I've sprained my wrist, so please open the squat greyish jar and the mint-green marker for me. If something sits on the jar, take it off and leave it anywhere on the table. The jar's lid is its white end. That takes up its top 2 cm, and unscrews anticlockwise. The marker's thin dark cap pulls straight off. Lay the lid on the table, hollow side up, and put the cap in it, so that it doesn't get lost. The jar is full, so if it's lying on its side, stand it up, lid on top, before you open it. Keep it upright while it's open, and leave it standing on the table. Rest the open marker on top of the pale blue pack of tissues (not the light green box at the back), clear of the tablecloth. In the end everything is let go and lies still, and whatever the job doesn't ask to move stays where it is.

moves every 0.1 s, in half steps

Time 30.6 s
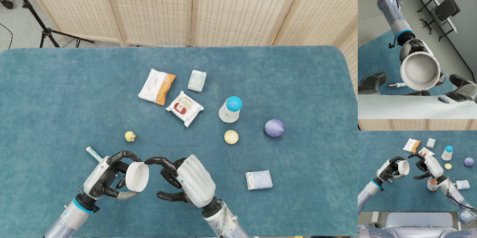C569 R488648268405529493473425561087e584630223 L476652270591463483507475596065e396628209

R468494500514494501500 L483492494493496481490
R470506504 L494498497497498495490
R473510504
R479508503
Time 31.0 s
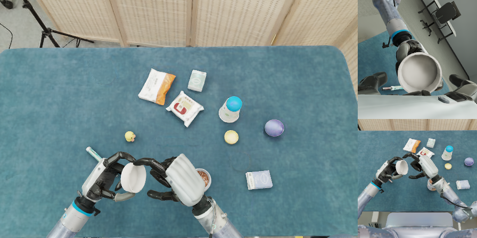C569 R482649268404529493472423557087e579632224 L475651270589458485505476597065e397629208

R488504503
R490504503
R490504506
R487506505
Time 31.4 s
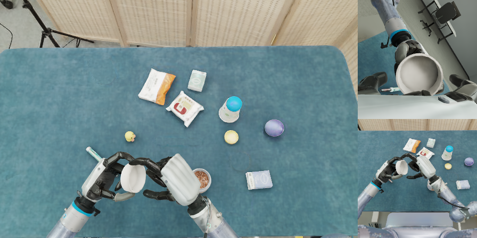C569 R479650269404529493472423557087e577633224 L475652270589458485505477597065e397629208

R488506503
R488506503
R490504503
R498500504500500500460
